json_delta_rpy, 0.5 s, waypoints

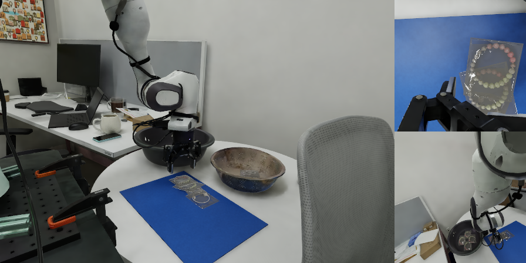R 544 79 56, -3 -3 -100, 100 -8 -3, 88. Camera 82 -538 447, 62 73 -30, 77 -63 5

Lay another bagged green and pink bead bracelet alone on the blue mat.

{"arm": {"position": {"x": 5.4, "y": 4.7, "z": -38.9}, "rotation": {"roll": 1.6, "pitch": -2.0, "yaw": -1.3}, "grip": 1.00}}
